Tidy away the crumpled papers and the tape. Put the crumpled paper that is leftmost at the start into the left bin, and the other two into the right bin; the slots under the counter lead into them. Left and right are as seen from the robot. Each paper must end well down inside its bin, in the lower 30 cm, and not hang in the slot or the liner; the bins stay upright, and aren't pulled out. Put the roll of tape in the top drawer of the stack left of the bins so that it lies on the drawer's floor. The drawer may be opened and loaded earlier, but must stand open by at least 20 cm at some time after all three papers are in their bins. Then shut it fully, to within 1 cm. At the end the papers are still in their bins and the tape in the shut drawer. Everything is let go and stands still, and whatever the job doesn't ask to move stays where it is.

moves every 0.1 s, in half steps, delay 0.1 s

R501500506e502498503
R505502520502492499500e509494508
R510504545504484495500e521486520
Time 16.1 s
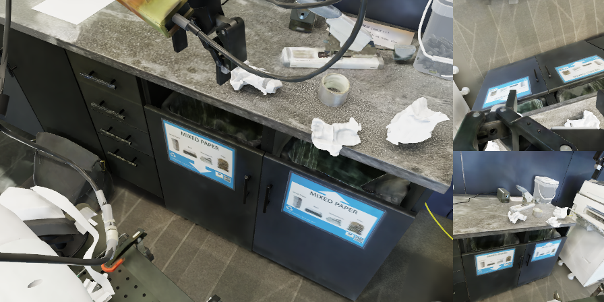C549 R492582361502599510431495572088e418522260

R514508580507472492500e536476535
R515512614508462491500e552468553
R514518644510452490500e567460572
R511524674512442489500e581456592
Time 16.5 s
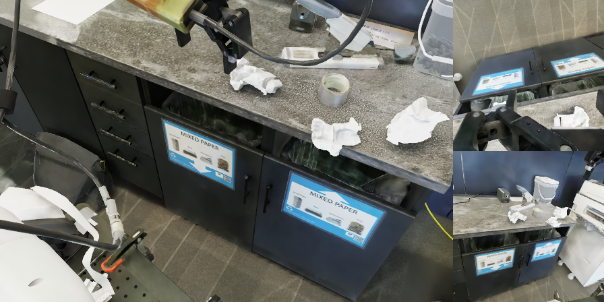C549 R494584373507599514421497561088e422519265

R503532701515434489500e590458612
R491542725516428488500e596462629
R476556743520424486500e599472646
R457570756521418485500e600484661
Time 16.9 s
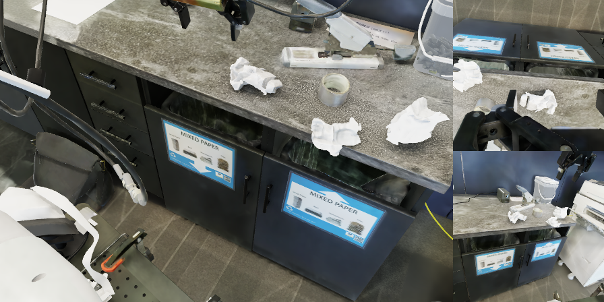C549 R493591401509596525405501530088e433515280

R435584762523416484500e596498673
R449560691517440490500e570504633
R435570690519438489500e564518639
R416578699524432486500e560532648
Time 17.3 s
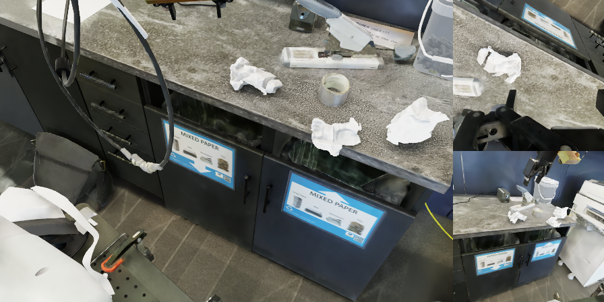C549 R484604432506593536400508495088e444514301

R383600720531424482500e556550669
R405580668524444489500e543544634
R392598664525444488500e537562643
R382606663530442485500e529578650
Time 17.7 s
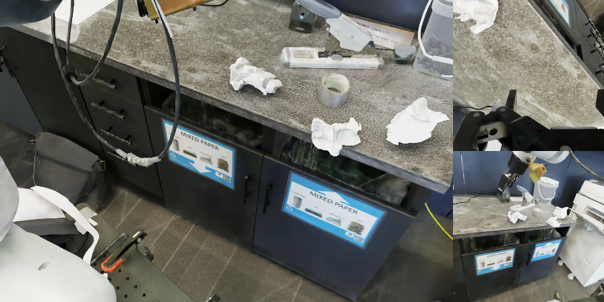C549 R468618456499588548408519465088e450520320

R352624667536436482500e520600662
R329646659537436481500e510622670
R377610615527456487500e504598627
R382612600528460484500e497608619
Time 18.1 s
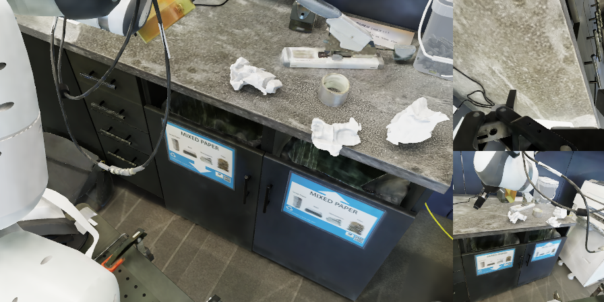C549 R444638475490580559425533442088e453532339

R384612588531462482500e488618611
R366624575535460477500e478634610
R357638560535464477500e467648607
R365644541534470475500e459654597
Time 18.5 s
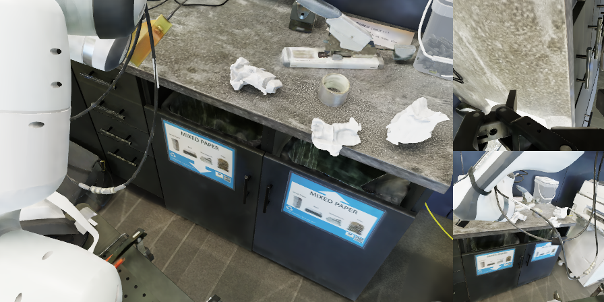C549 R425657483484572567442548434088e451548355

R383636526533476476500e455652582
R404624514530482476500e456642565
R422606506525486476500e459630549
R438588501522488478500e464614534
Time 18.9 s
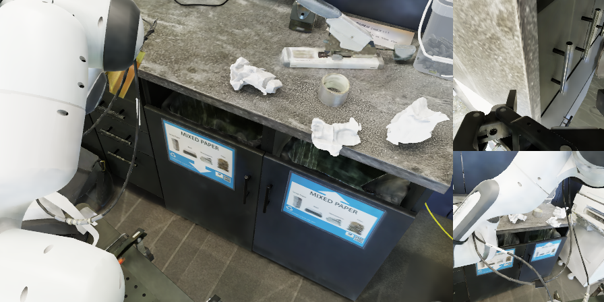C549 R407678481482565574457562435088e445567365

R454568501519492482500e468594525
R471548503516496484500e472574516
R483528507514498488500e478552510
R492510514509500492500e485532506
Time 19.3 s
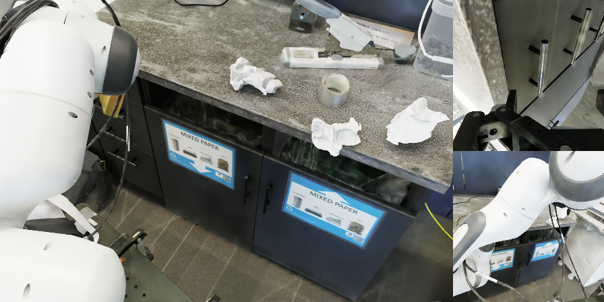C549 R401689478483561577465569437088e442578369

R498496517507502496500
R501490518507502496500
R500488516505502497500
R501490513505502497500
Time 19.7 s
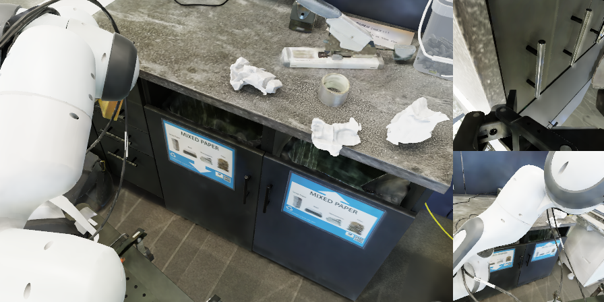C549 R401689479484561578465570438088e441581369

R500492512
R501496509
R499498505
hold
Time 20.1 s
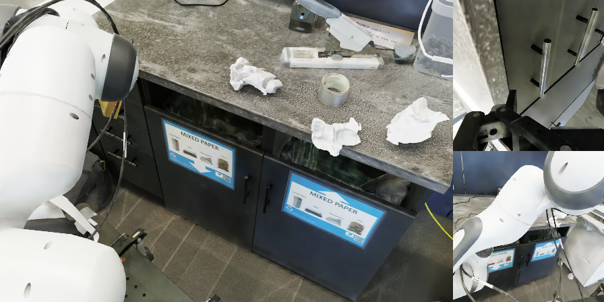C549 R401688480485559579465572439088e440581369

hold
hold
hold
hold
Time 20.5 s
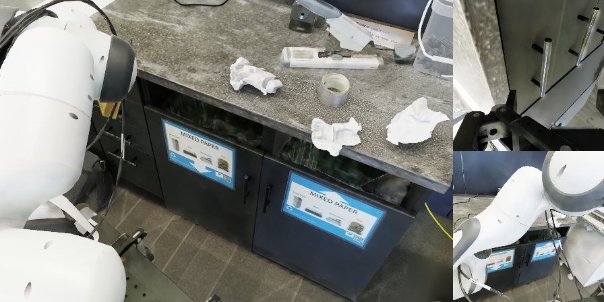C549 R400688480485559579465572440088e440582369

R498514517499500498460
R495530535499500498460
R490544554499498498460
R485556566498498501460
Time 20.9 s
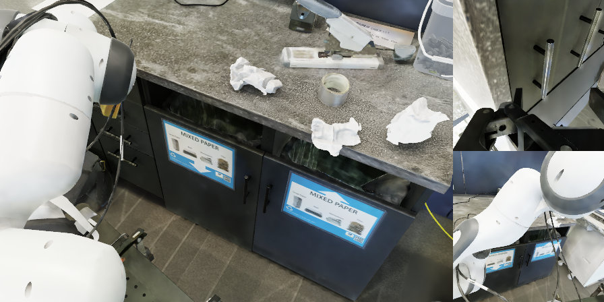C549 R400690483486559579465572440066e438586370

R485562578500498500465
R486566584500500500474
R489552569502500499484
R487544565502500499494
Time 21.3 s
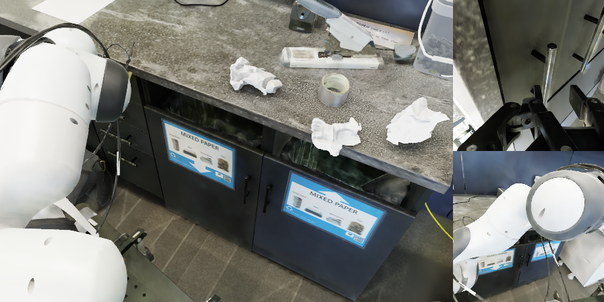C549 R398699492485560579465571439030e433596370

R488542563
R488538560
R491532556
R492528546
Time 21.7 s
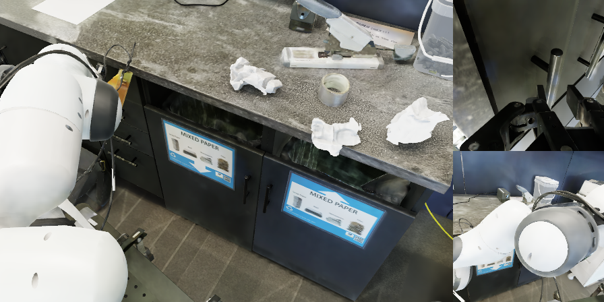C549 R397704499486560579465571439031e428607368

R494524541
R496516530
R496510521
R499506514
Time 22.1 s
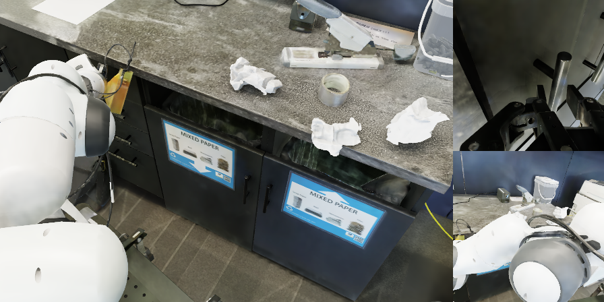C549 R396706503486559580466573440031e424615366

R501506509
R502506508497498502468
R503506505496498500468
R502506503497498499471
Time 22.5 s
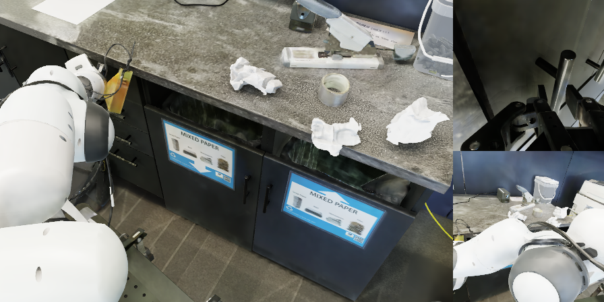C549 R396706504485559580466573440019e423618365

R503504501498500501481
R503500501500502500487
R504500502500502500487
R503500501500502500487
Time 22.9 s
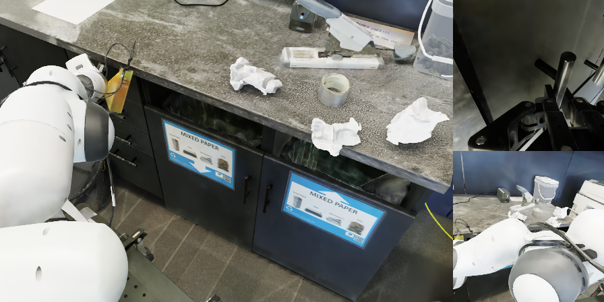C549 R396707504485559579467572440013e423618365

hold
hold
hold
hold
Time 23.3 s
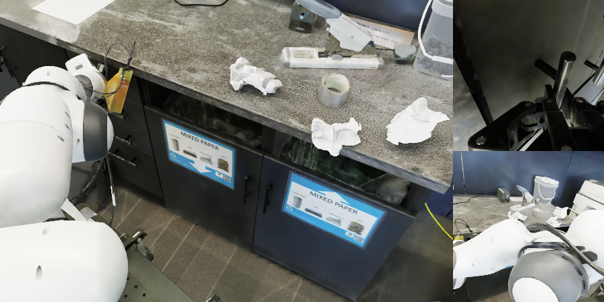C549 R396707504486559579467572440013e423618365

R497500490
R490500478
R475500452496500505490
R460500426492500507490
R456502419490498506490
R448502403482496506490
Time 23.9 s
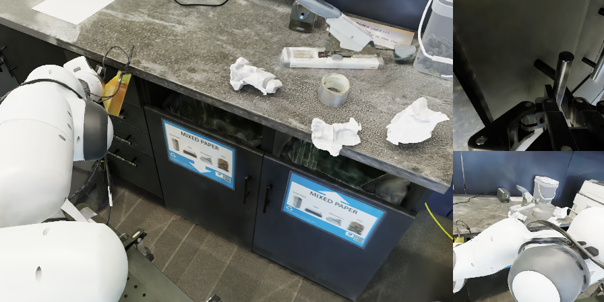C549 R394707501486558580463572441013e423615365

R441502391479494508490
R438502385479494508490
R432502375477494509490
R428502368475492510490
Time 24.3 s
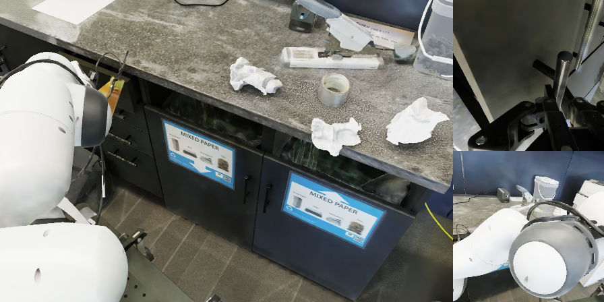C549 R389707492485561578462569439013e424606367

R429502370475492510490
R426502365474494511490e506398506
R423502360472494512490e501402502
R425502363475494512490
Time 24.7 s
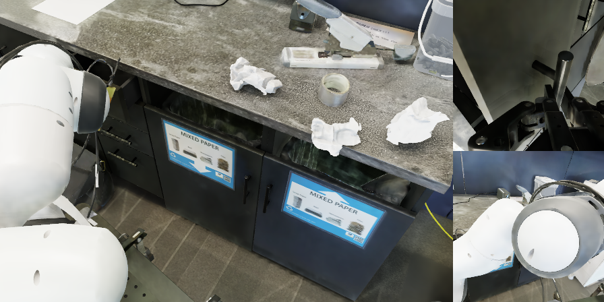C549 R383707482483565574460564435013e425598368

R422502358475494512490
R419502353475494512490
R432502375478494510490
R436502382478492510490
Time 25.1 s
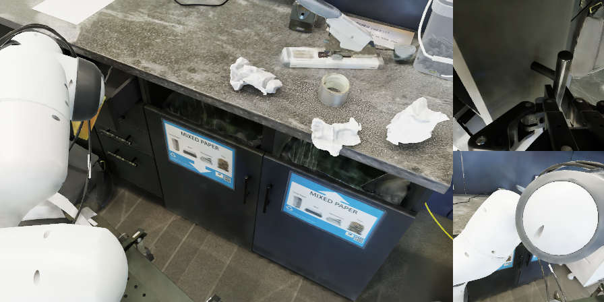C549 R377707470481569570457559431013e424592368

R436502382482492508490
R434502379483492507490
R442502392487494505490
R450502409487494505490
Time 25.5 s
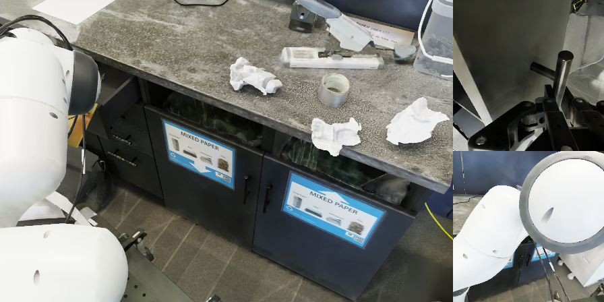C549 R372707462480570568457556430013e424589368

R460502426487494505516
R466502437489494504516
R470502444489494504516
R473498449490494503508
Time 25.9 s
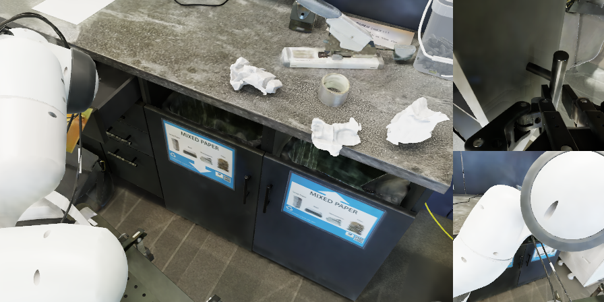C549 R370708459479571567456554428029e423588368

R477494456492494502500
R481494460494494501500
R488496468496494500500
R495500475
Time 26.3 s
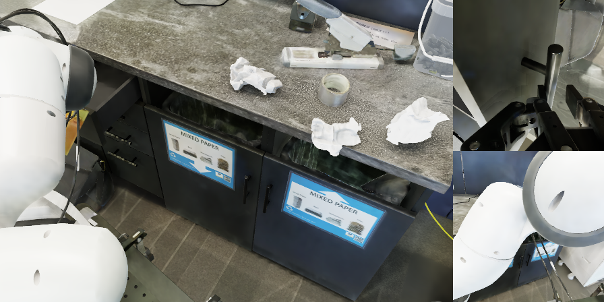C549 R368707455477572565457552427029e423586368

R499502482
R503502489
R506504494
R501480486
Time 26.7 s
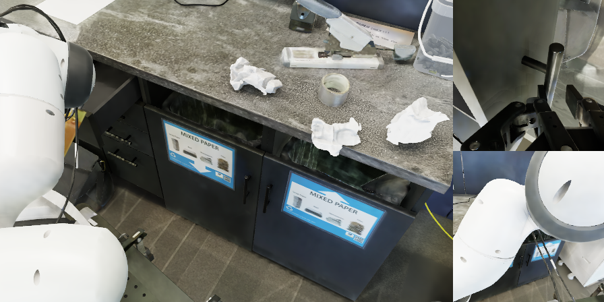C549 R367706453476573564458552425029e423584367

R492458474
R498424476499506503500
R504396484498510508500
R531374510495520515500
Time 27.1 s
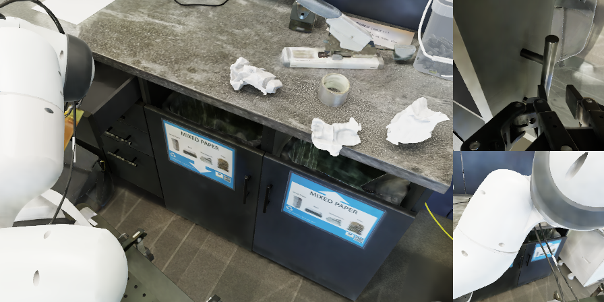C549 R365700449476574563456549425029e425578366

R559360538493528520500
R581370552492534526540
R590382559489536529540
R589402555489538532540
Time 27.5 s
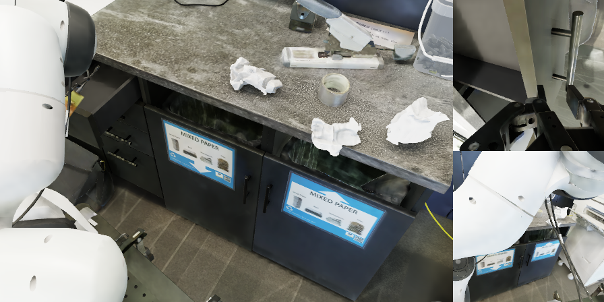C549 R373682455476574564440540431040e432564364

R586418552488538535540
R580428551488540535538
R578432552490540534529
R555448542493528525520
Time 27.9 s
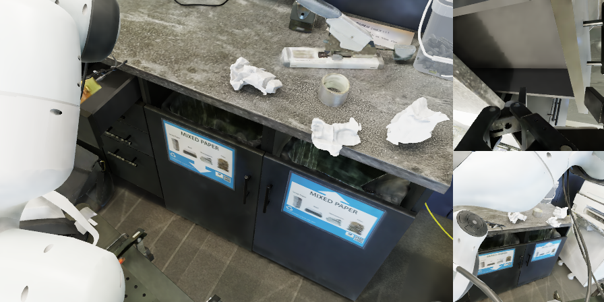C549 R386671461476574563422523443077e442556361

R529464530497516515511
R509478520500508507500
R502486515502506503500
R500488516
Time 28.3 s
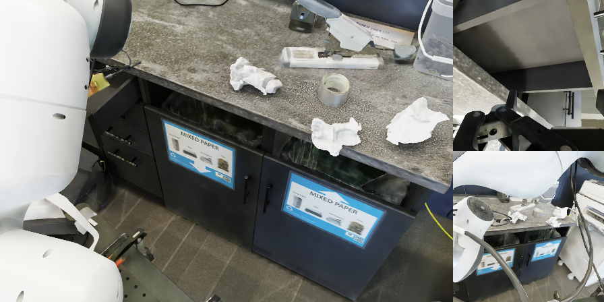C549 R390669462475574562417517446088e445554359

R502486520
R505486520
R505488520
R504492519
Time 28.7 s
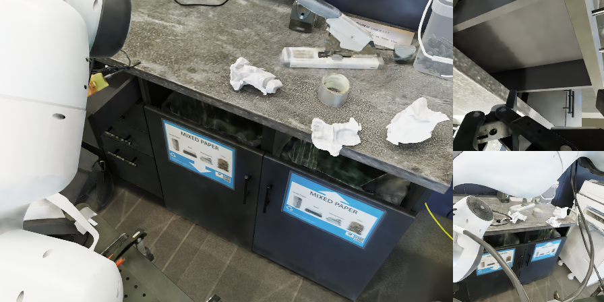C549 R389667463475574563417517447088e445554359

R503496512
R501500509
R500504504
R499506503
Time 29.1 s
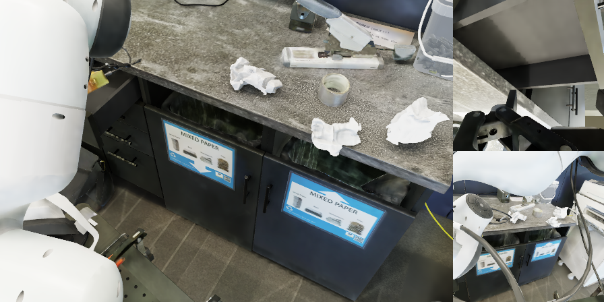C549 R390666465476573564416517448088e445554359

R501508502
R501508502
R504508502
R502506503
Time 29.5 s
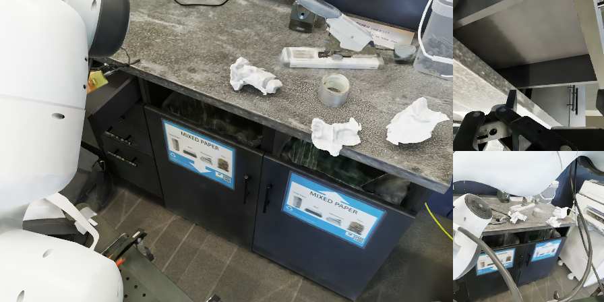C549 R390666464476573564416517449088e445554359

R501504502
hold
hold
hold
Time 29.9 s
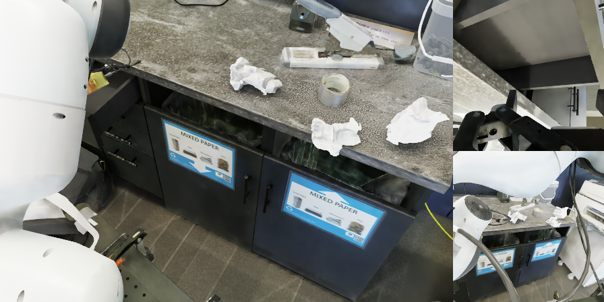C549 R390667465476573564416517449088e445554360

hold
R505498504e499498498
R517494513499502503500e504494495
R537488527497506506500e509488492
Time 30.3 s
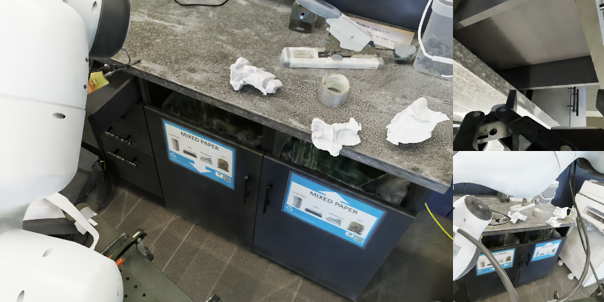C549 R391667465477573564416518449088e445554360

R561478541495510512500e516480488
R585468550493514516500e524470482
R611458556490518519500e531460473
R637448553485522522500e536450466
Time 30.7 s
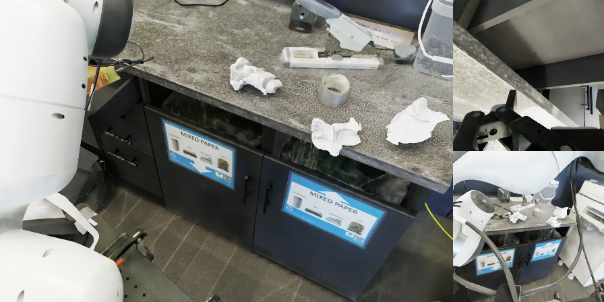C549 R402664474479572566412514455088e447553359

R661442546481526523500e540444458
R681438534477530520500e540440454
R701436515473534518500e540438449
R717438492468540516500e540436445
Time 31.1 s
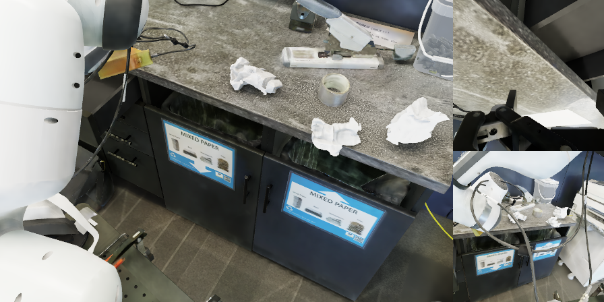C549 R429656484482575564405504468088e452548355

R730438471464546514500e538438441
R739436450462552510500e536438438
R741438430463558508500e533442437
R739440410464560505500e528444437
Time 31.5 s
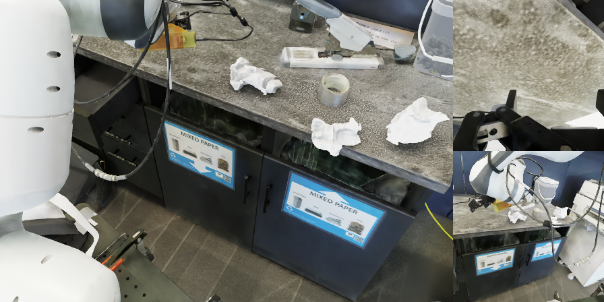C549 R466645483493582556400497492088e458540348

R727442394465562504500e525450439
R711446385467562503500e521454441
R686452383469558502500e517460446
R654460387473552502500e514466453
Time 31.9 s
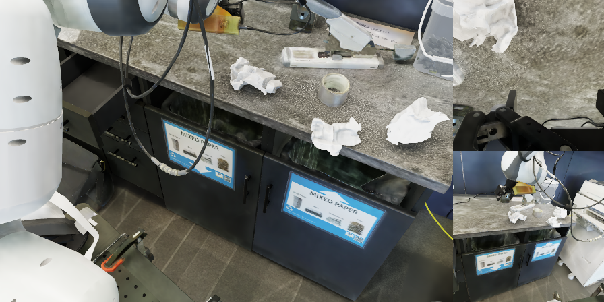C549 R501634472508589545402498522088e462535341

R618472400478544501500e510472462
R576486419483532503500e506480471
R539500440486522504500e502486480
R515510454488514503500
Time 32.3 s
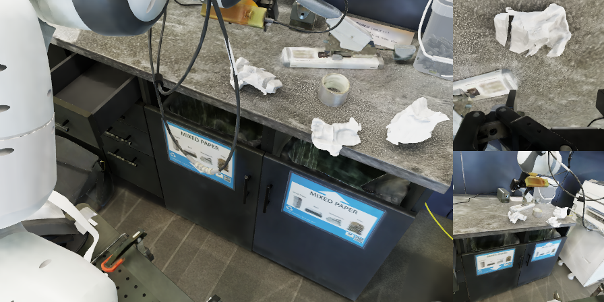C549 R516628464515591539407499537088e463532337

R506514462488510503500
R504516463488508503500
R504514463488506503500
R505514465489506502500
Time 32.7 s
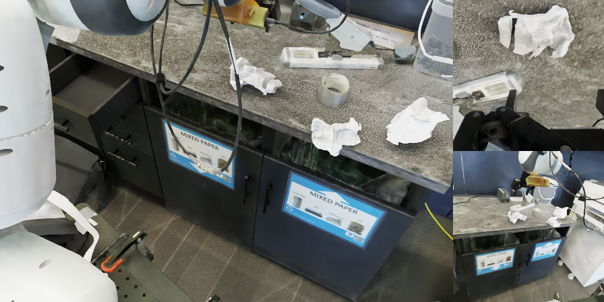C549 R516629462515591538408499538088e463531336

R506510471491506501500
R505506476496504500500
R502502483
R499502487
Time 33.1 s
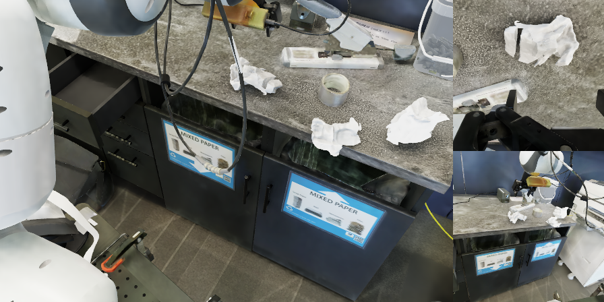C549 R517630460516593534409501541088e463531336

R495502491
R495500496
R496500500
R497500502
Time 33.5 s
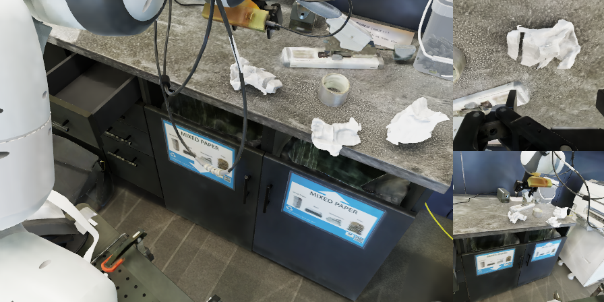C549 R517630458516593534409501541088e463531335

R498500504
R499500505
R500500504
R502500503
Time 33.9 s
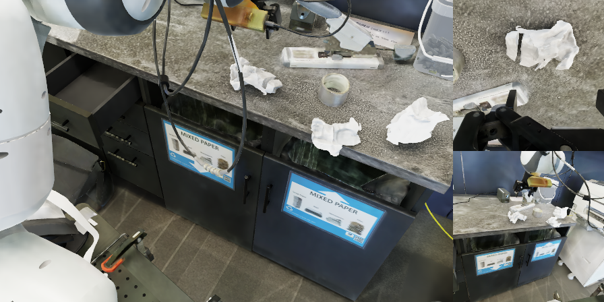C549 R516630458515593534409501541088e463530335

R502500503
R502500503
R502500503
R502500503
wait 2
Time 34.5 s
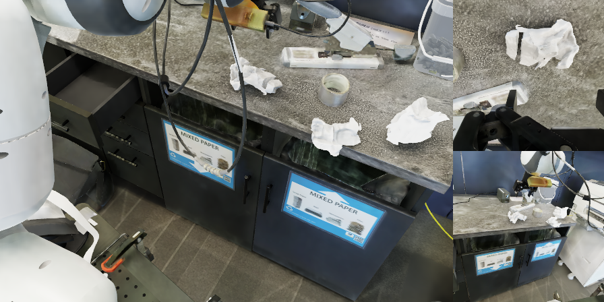C549 R516630459516593534409500541088e463530335

hold
R501512506499516505500
R502522508499530510500
R503532512498542513500
R506538518496546514500
R508538521495550515500
